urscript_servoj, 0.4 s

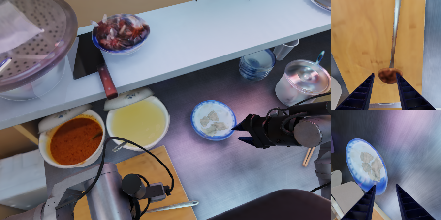R joints -4 -30 -24 -114 -55 87 -29, 373 -330 80, 52 25 -82, -74 -34 -58, 43. L joints -63 51 -58 -130 68 95 96, 269 102 109, 6 -8 -100, -99 9 -6, 46. Camera 147 35 817, 48 -18 -86, -35 -94 0
servoj([-0.0708, -0.5158, -0.4198, -1.9936, -0.9527, 1.5176, -0.5044]) # right
rq_move(150) # right
servoj([-1.0935, 0.8902, -1.0100, -2.2638, 1.1814, 1.6580, 1.6823]) # left
rq_move(142) # left

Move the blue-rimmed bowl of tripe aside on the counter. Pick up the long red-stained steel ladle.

servoj([-0.0708, -0.5169, -0.4184, -1.9936, -0.9515, 1.5174, -0.5018]) # right
rq_move(152) # right
servoj([-1.1916, 0.8215, -1.1040, -2.2159, 1.2266, 1.6597, 1.6633]) # left
rq_move(144) # left
